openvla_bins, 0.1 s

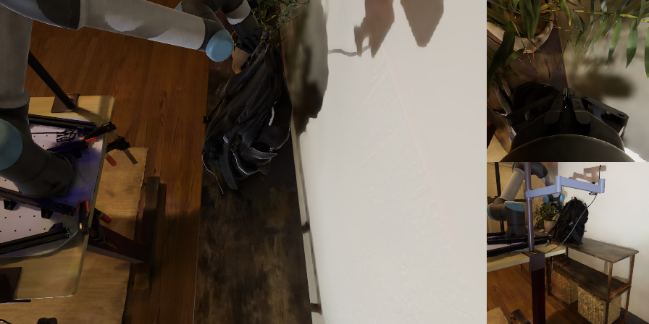R 64 -372 912, 48 46 75, 86 -8 -50, 5. Camera 903, 0 -44 -90

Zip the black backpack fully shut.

128 128 129 128 128 128 1
